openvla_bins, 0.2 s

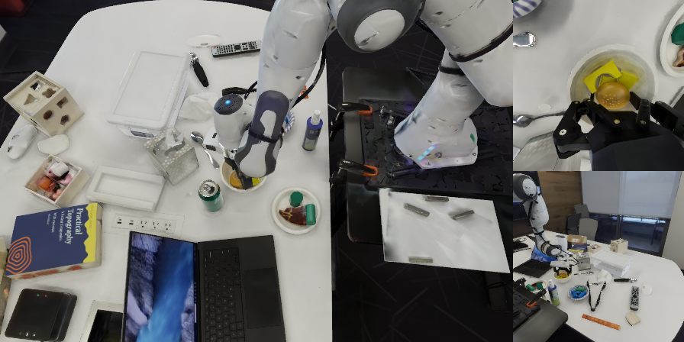R -51 23 1074, 5 53 85, 44 75 -49, 79. Camera 994, 0 -45 -89

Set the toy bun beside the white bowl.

128 129 130 128 128 128 228
